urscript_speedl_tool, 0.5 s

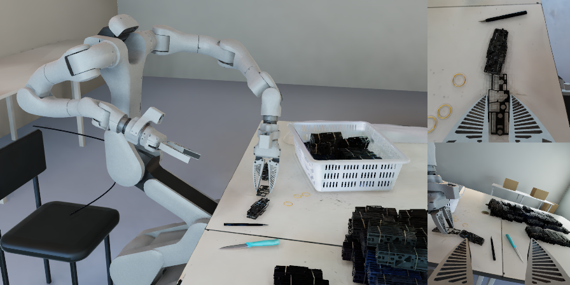R -71 612 1531, 89 34 -31, -22 -29 -93, 119. L 185 795 1686, -9 94 -32, -96 0 27, 42. Camera 824, 0 34 94, 100 0 0

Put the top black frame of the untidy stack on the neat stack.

speedl(in_tool([0.000, 0.000, 0.000, 0.00, 0.00, 0.00]), a=5) # right
rq_move(2) # right
speedl(in_tool([0.079, 0.001, -0.047, 0.03, -0.05, 0.13]), a=5) # left
rq_move(187) # left
